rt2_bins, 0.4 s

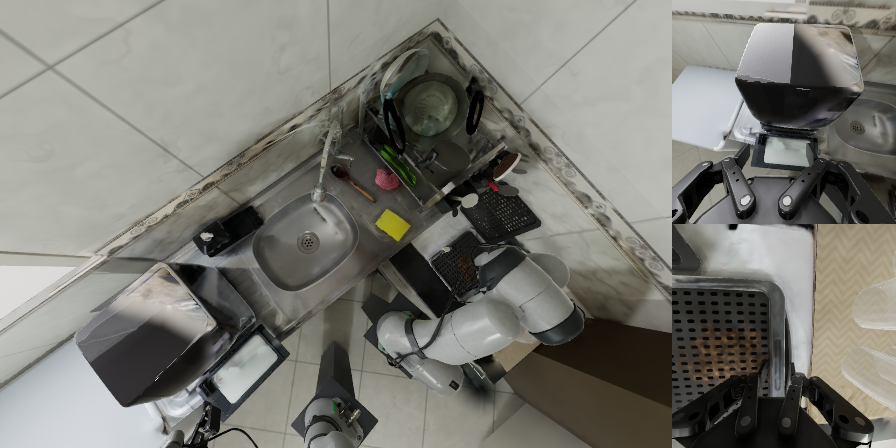R -201 -611 32, -11 4 -99, -97 20 11, 41. L 352 269 543, 51 3 -86, 1 -100 -3, 90. Camera 325 -225 1315, 11 -12 -99, -75 -66 0

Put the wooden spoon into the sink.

0 128 128 128 128 128 128 139 128 128 128 128 128 128 0
